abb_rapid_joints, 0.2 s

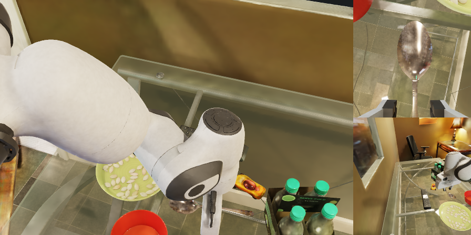R joints -26 41 25 -116 -33 150 -95, 581 7 33, -1 0 -100, 31 95 0, 35. Camera 423 -406 801, 13 66 -74, 98 -19 0
MoveAbsJ [-25.9,41.2,24.8,-115.9,-32.7,149.8,-94.7], vmax, fine, tool0;
g_MoveTo 35.5;

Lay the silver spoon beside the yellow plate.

MoveAbsJ [-24.3,43.6,23.1,-114.5,-34.2,151.2,-93.5], vmax, fine, tool0;
g_MoveTo 34.7;
